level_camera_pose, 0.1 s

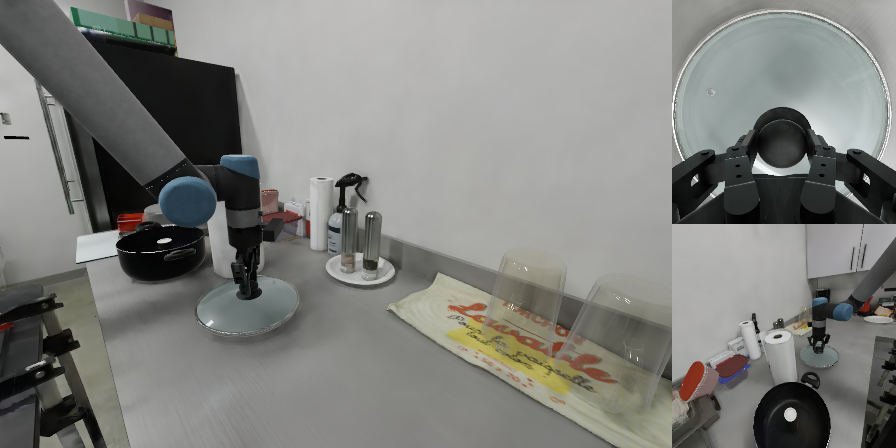R -202 351 593, -1 100 0, -2 0 -100, 43. Camera 438, 1 31 95, 100 -3 0
R449588398499600500498500400043

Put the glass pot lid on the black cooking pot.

R444571399500600500498500400003
